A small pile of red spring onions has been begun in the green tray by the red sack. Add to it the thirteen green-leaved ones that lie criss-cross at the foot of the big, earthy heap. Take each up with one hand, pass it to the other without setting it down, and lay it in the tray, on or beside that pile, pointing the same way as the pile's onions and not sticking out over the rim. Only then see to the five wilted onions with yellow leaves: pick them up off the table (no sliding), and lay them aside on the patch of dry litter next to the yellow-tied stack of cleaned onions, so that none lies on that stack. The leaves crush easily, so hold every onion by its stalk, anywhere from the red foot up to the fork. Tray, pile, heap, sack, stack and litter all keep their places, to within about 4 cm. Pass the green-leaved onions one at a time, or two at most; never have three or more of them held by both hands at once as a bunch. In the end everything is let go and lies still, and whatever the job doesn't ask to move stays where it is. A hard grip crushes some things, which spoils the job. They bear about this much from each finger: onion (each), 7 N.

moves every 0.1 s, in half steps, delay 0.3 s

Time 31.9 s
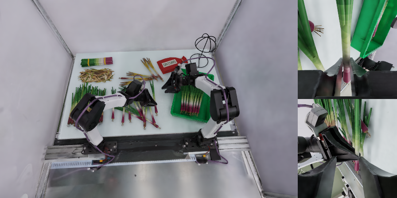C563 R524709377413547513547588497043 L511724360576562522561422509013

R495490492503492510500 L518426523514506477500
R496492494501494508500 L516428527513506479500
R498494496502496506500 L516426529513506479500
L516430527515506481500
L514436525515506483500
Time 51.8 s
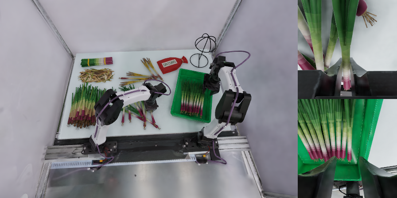C563 R592714373498599513597505477042 L503735352495599514597502523013

R382486470506488555500 L508428497507510462500
R381486474508488555500 L512444503507514454500
R383486482510490557500 L513460509505516450500
R383482484510490557500 L522470526508518446500
R383480486512488557500 L532476534508518444500
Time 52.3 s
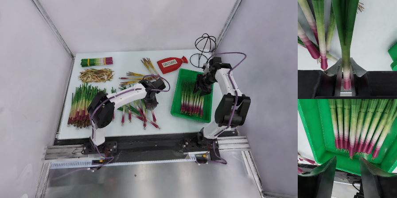C563 R574711371472595515594531484042 L504722351506598517597491522013

R383478488512488559500 L538478539510520441500
R383478488512488559500 L541476541510522439500
R383474488510488561500 L543474541512522437500
R384472490510488561500 L543472543512522437500
R384470490510488561500 L545468543514522435500
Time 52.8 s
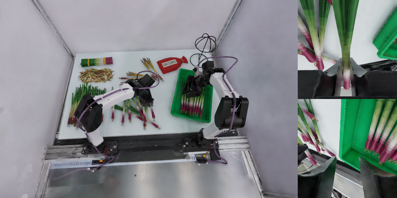C563 R555711368445582515582557490042 L504718356532593519592464518013

R386468490510488561500 L545466543514522433500
R390466491510488561500 L543466541514522433500
R400464491508488557500 L540466537514522439500
R420464495509490549500 L536472528513520449500
R448468497508492535500 L536480526511520449500
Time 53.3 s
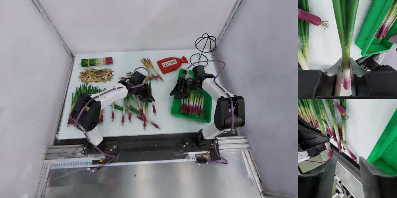C563 R536711367422562512562579495042 L508716363560578519577437513013

R472476496506494524500 L532488526508520446500
R486486493505496516500 L525494520505516456500
R493494487501496512500 L521490521504514466500
R495498484499494508500 L521484517506512474500
R495498484501494508500 L521482517507512478500
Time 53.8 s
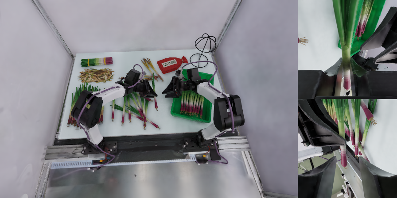C563 R524707368412545512545589499042 L512713370580557518557418506013

R497498486502494506500 L519484521507510482500
R499498488502496504500 L516482525507508484500
R498494494 L516480527507508484500
R498494498 L514482527507506484500
R500496500 L513486519507506486500
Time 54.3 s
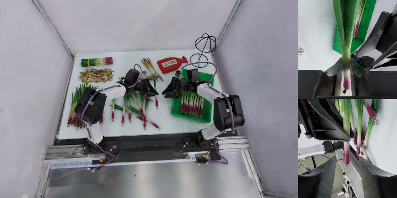C563 R524708366410542511542591499042 L514713373585550515550413506013

L509490513507506488500
L509488509507508488500
L509488509507508490500
L507490509507508490500
L508490507507506490500
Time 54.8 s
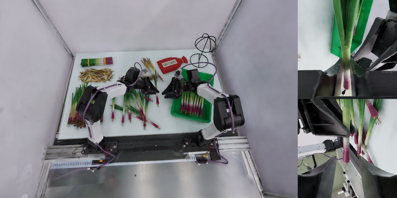C563 R523707366409541510541591500042 L515712375587548515548412505013

L506494504505506492500
L504496502504504494500
hold
hold
hold
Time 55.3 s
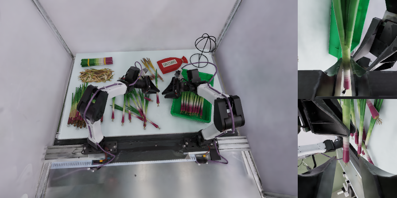C563 R523707366409540511541591500042 L516711376588545514545411503013

hold
hold
hold
R482504499
R466508498498502500500
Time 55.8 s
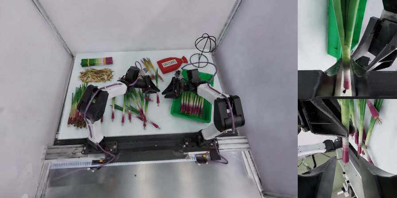C563 R523707366409540511541591500042 L516710376589543514543410501013

R466508498
R468512504496506498500
R475512514496508498500
R475514516498508498500
R475518514496508498500
R477524513496508498500
R479526513494508498500
